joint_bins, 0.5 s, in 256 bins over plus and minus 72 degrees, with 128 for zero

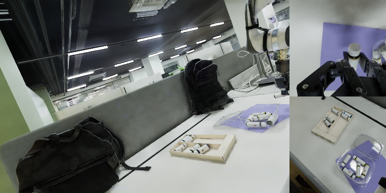R joints -30 25 -18 -132 48 151 -79, 348 -377 96, 19 11 -97, 17 97 15, 23. Camera 75 582 391, 86 -51 -6, -49 -79 -38

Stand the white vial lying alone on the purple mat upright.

150 153 115 169 77 76 168 0
